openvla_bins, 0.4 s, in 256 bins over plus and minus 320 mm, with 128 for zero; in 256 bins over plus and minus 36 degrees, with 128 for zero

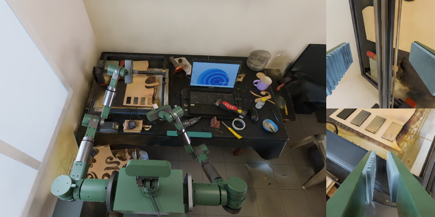R -68 8 1307, -35 -16 92, 88 -39 27, 13. L -228 -274 1370, 2 -21 98, -4 98 22, 68. Camera 1214, 2 -54 -84

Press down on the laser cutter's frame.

128 129 130 128 128 128 37 128 128 128 128 128 128 199
